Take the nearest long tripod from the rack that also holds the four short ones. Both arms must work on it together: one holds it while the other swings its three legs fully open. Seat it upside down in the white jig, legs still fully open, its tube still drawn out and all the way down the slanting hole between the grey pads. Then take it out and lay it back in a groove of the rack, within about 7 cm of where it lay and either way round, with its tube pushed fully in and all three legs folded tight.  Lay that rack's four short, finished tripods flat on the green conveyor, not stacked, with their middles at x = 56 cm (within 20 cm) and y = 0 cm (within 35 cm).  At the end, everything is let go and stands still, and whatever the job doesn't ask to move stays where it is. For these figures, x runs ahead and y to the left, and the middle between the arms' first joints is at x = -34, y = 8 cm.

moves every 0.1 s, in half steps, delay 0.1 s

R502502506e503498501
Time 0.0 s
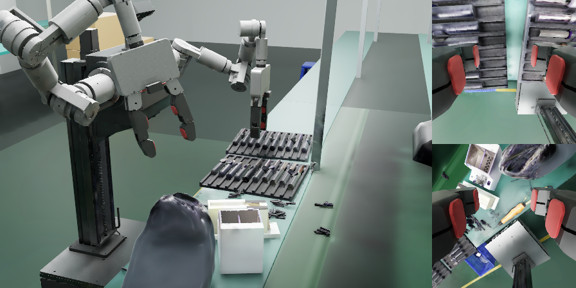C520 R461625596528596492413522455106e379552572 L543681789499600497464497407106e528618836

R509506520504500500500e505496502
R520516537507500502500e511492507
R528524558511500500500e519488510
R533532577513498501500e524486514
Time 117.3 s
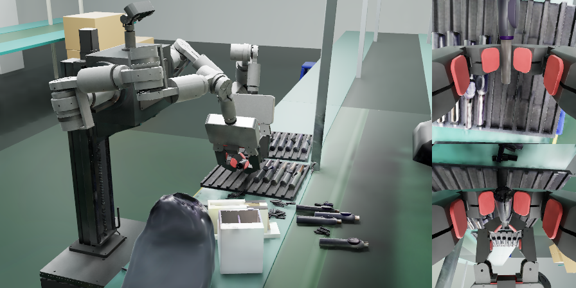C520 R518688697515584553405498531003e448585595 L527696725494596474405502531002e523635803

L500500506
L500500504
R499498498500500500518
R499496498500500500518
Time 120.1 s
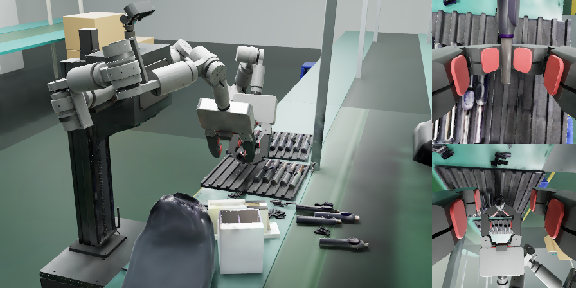C520 R511666682514579559404496529106e436579581 L526695722487589457405502532002e521642816

R492478495504500500500 L498498490492502503500
R490476497 L496496489490500502500
R490474495 L495496487488500502500
R489472498504500500500 L495498487489500504500
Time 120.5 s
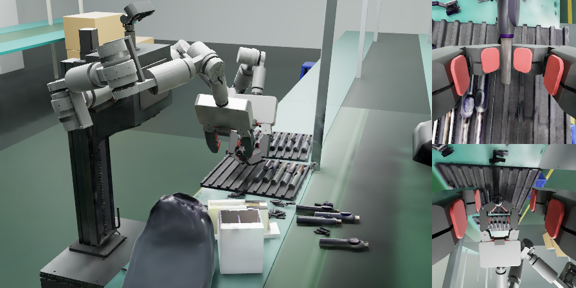C520 R509661681514578561404495528106e434578579 L526694720485586451406502533002e519645818

R491478499 L498498490491500503500
R491478499 L498496488491502503500
R489476500503498501500 L496496484489502504500
R489472500 L494496483489500504500
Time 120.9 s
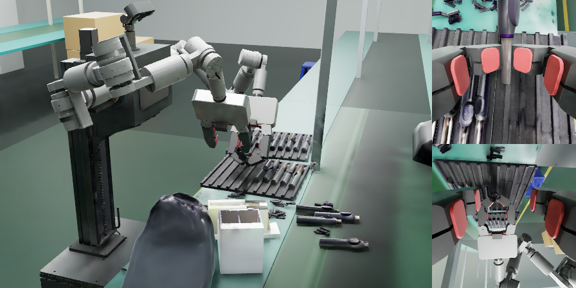C520 R506656681513577563404494527106e432577578 L525693717482581444406502534002e516649821

R491480499502500499500 L496498489492500503500
R492480501504500499500 L497498486490502502500
R490474502504500500500 L495496481486502503500
R489472500504500500500 L495498481487500505500
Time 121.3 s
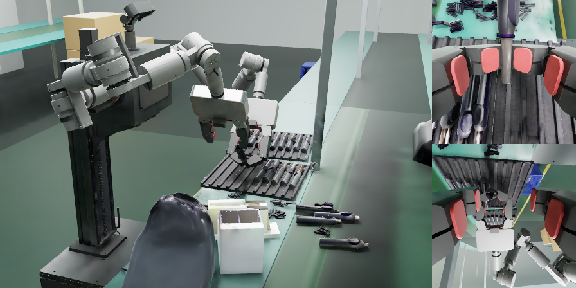C520 R505651680513575564404493526106e430576576 L524692713480576438406503534002e514652822

R494482500 L497498486492500503500
R494484500503500501500 L496498484491502503500
R490478502504498500500 L494496479487502505500
R489476504 L494498479487500505500
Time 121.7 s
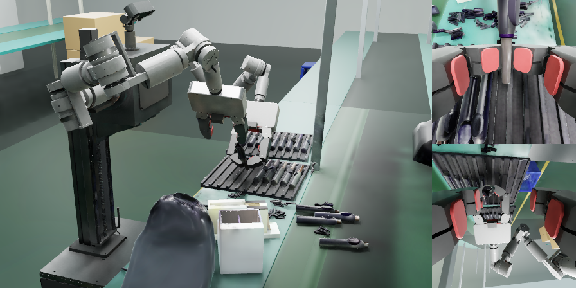C520 R503647680512574566404493526106e429575576 L523692710477571433406503535002e511656824

R491478503504500500500 L494496477486500503500
R491476503 L493496475484502504500
R490480502503500501500 L493498475487502505500
R491482503504498500500 L494498477489500504500
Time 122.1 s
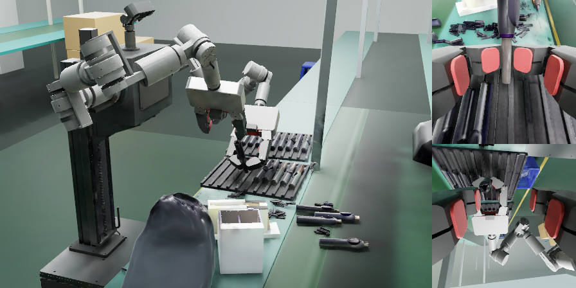C520 R501642681512572568404492525106e427574575 L522692705475563426406504535002e507660824

R492486503 L494496479489500504500
R494488502503500501500 L494498479489502504500
R494488502 L496498482491502503500
R494492502503500501500 L496498484491500503500
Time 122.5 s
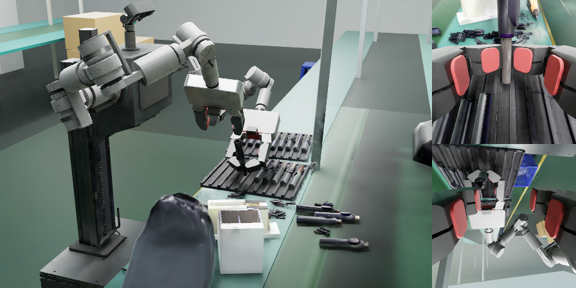C520 R500640681511571569403491524106e427574574 L521692701473557422407504536002e504662824

R496494501 L496498484492500503500
R496494501503498501500 L496498484492500503500
R496494501 L498498488494500500500
R496494501502500499500 L498498488494500500500
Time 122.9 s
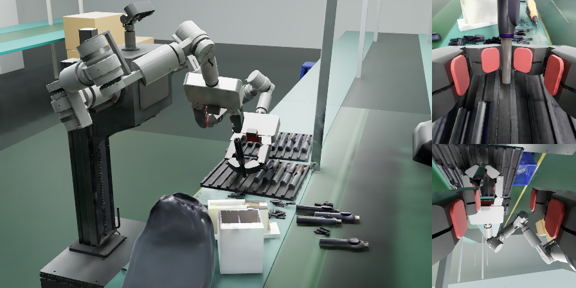C520 R499638681510570571403491523106e426574574 L520692698471552419407504536002e502664823

R496494501 L498498490
R498496501503500501500 L499498492496500501500e500500506
R500498500 L499498492496500501500
R498498501 L499498492494500502500
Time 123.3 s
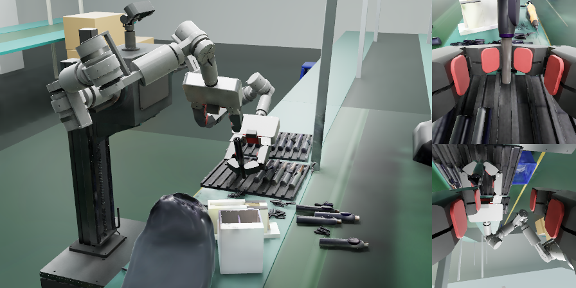C520 R498637681510569571403490523106e426575573 L519691696471549418407505536002e500665823

R498498501 L500500494
R498498501 L498498494
R498498501502500499500 L498500494498500501500
L500500496496500501500
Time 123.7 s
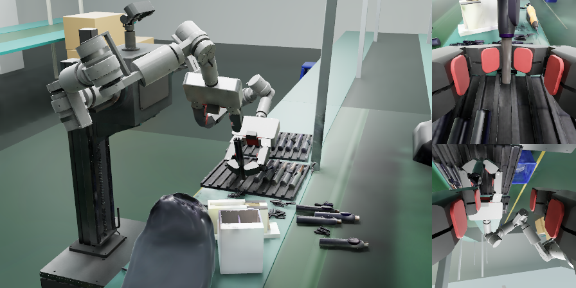C520 R498637681510569572403490523106e426575573 L519692695470547417407504536002e500666823

R499496498 L500498496
L500498496
L500498496496500501500
L500498496
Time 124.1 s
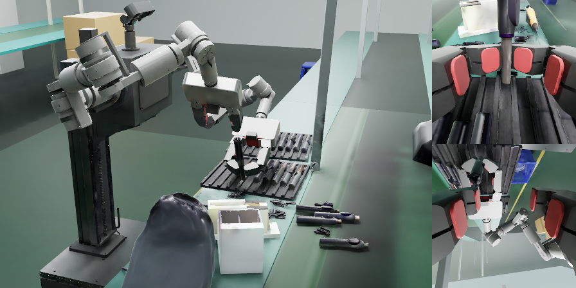C520 R498637681510569572403490523106e425575573 L519692694470545416407504536002e499666823

R498498501503500501500 L500498494
L500500494497500499500
L500500496
R497498499 L499500496498500501500
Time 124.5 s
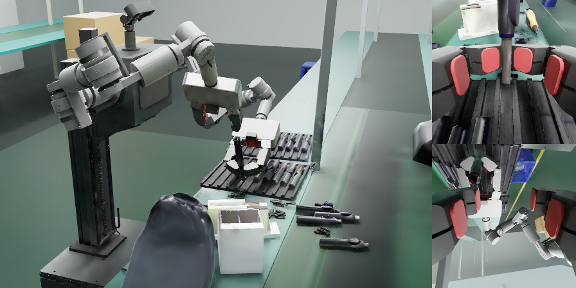C520 R498636681510568573403490523106e425575573 L519691693470544415407505536002e499667822

L500498496
L501498497498500501500
hold
hold
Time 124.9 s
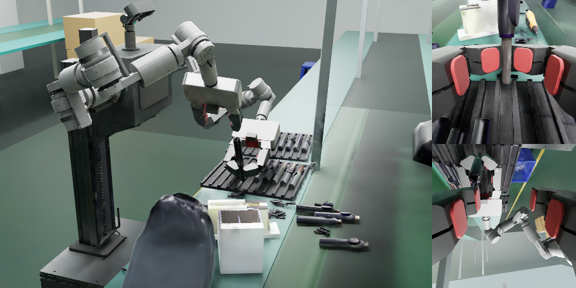C520 R498636681510568573403489523106e425575572 L518692692469543415407505536002e498667822

hold
hold
R509508495501500497500
R516516490
R519518487501504497500
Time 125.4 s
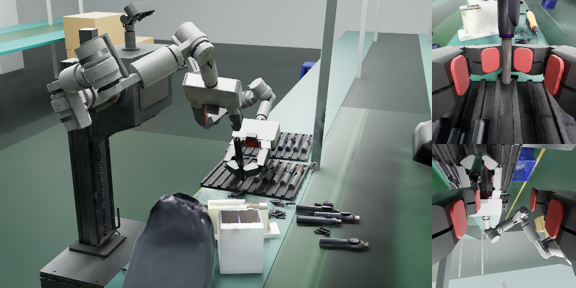C520 R499637681510567573403490523106e425576572 L518691692469543415407505536002e498667822

R519518487
R518518485501504497500
R519520487
R516516490501504497500
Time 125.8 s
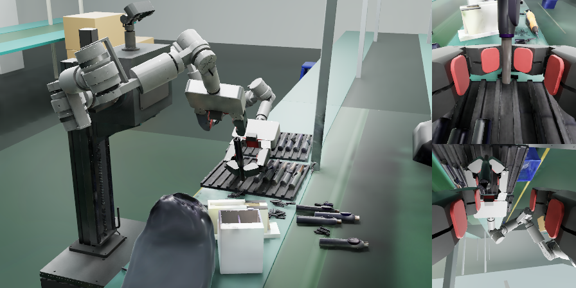C520 R502640678513566574404492525106e424578571 L519691692469543415407505536002e498667822

R516516492
R519518493501504497500
R521522492500506496500
R519522493500506496500
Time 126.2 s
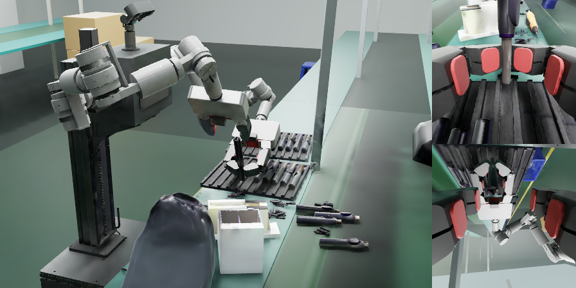C520 R506644676517566573404493528106e424581569 L519691692469543415407505536002e498667822

R511512496
R511510500501504497500
R514514503502506495500
R516516503502508495500
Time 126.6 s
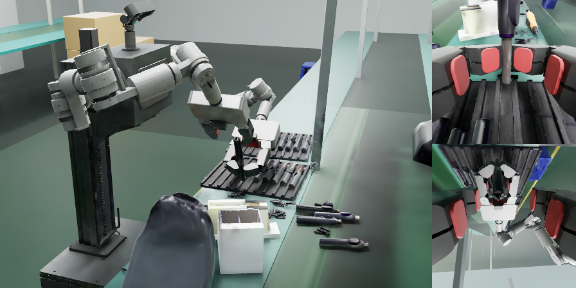C520 R508647676520565573405495530106e423582568 L519691692469543415407505536002e498667822

R511512500
R508508505501504497500
R508510510502506495500
R508510510502506495500
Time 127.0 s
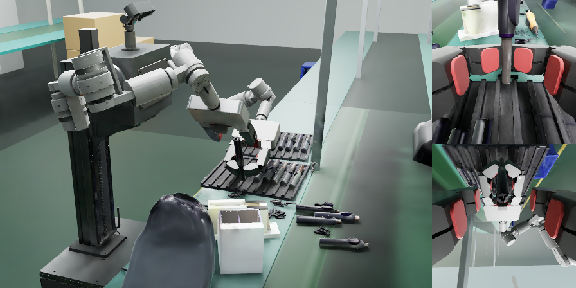C520 R511650677526563573406498535106e420583566 L519691692469543415407505536002e498667822

R506508504
R504506505499502498493
R505506507500502500493
R503508508500500500487
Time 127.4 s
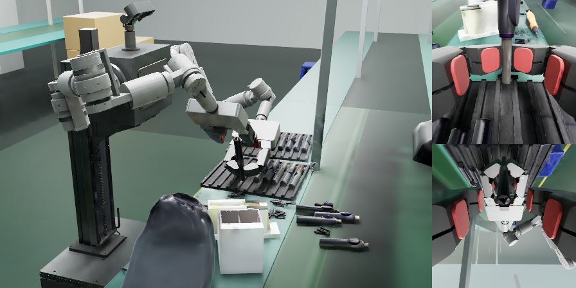C520 R512651679528562573407499537092e419584565 L519691692469543415407505536002e498667822

R505506507500500500488
R504506505
R502504506500500500487
R502504506500500500487
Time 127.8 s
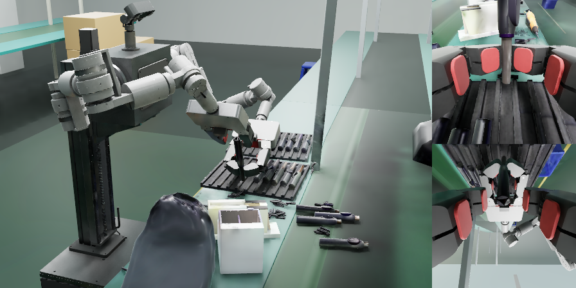C520 R512652680528562573407499537077e420584566 L519691692469543415407505536002e498667822

R502504506500500500487
R501504504500500500487
R503502503500500500487
R501502502500500500493
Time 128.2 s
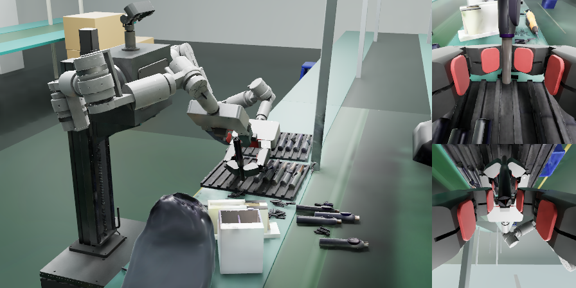C520 R513653681528562573407499537046e421584566 L518691692469543415407505536002e498667822

R501502502500500500487
R501502502500500500493
R503504501500500500487
R503504503500500500489
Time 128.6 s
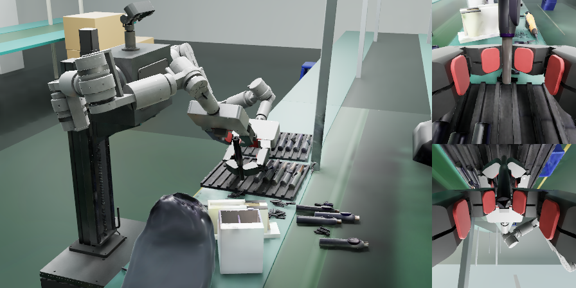C520 R513654682528562573407499537019e421584566 L518690691469542415407505536002e498667822

R501504504500500500494
R501502504500500500495
R501502504
R501502504
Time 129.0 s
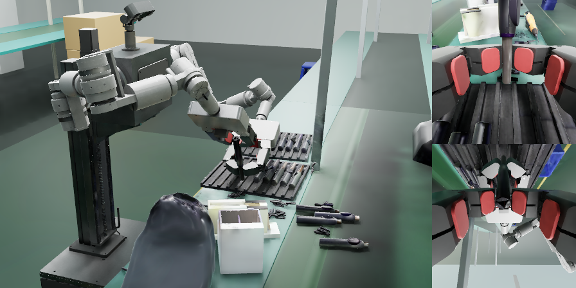C520 R513654682528562573407499536010e422585567 L518690691469542414407505536002e498667822

R503502503
R503502501
R503502501
hold
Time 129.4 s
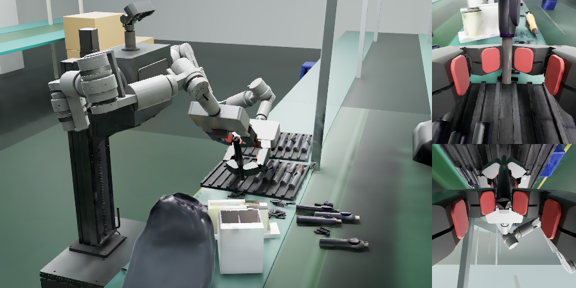C520 R513655683528562573407499536006e422585567 L518690691469542415407505536002e498667822

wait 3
L501500502500500500518
L501498504500500500518
L503496508500500500540
L503494509500500500528
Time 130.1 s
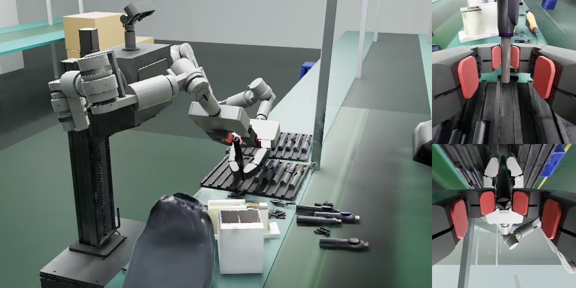C520 R513655683528562573407499537005e422585567 L519691692469542415407505536031e498667822

L503496509500500500514
L501496508
L502496506501500502533
L502496506501500502540
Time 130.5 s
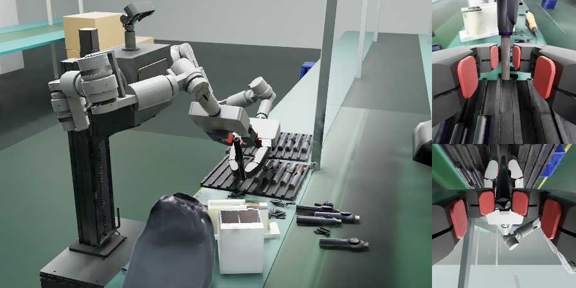C520 R514655683528562573407499537004e422585567 L519690694469542415407505536055e499666823

L502496506500500500509
L502498506
L502498506
L501496504
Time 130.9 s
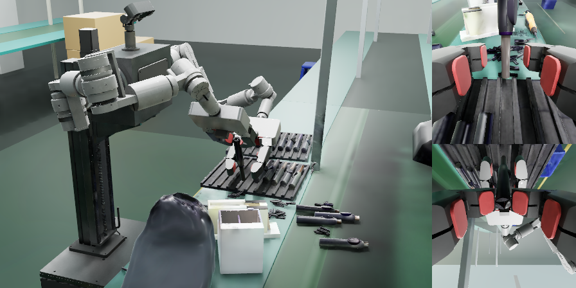C520 R514655683528562573407499537004e422585567 L520690695469542415407505536082e499666823

L501498504
L501498504499500503506
L501498504501500502527
L501498504500500500525
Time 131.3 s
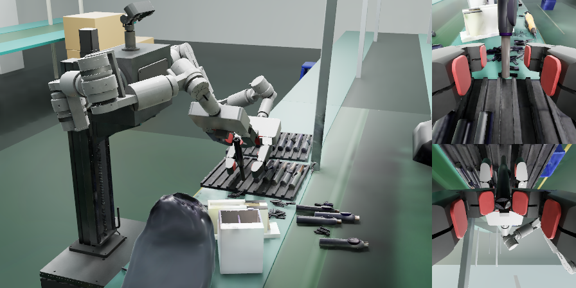C520 R514655683528562573407499537004e422585567 L520689696469542415407505536091e499666824

L501498504500498500508
L501498504
L501498504
L502498506
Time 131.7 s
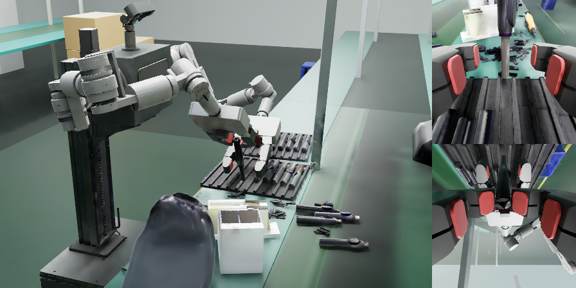C520 R514655683528562573407499537004e422585567 L520688696469542415407505536106e499666825

hold
hold
L501498502
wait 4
L497500497496502501493
L495498491494504502493
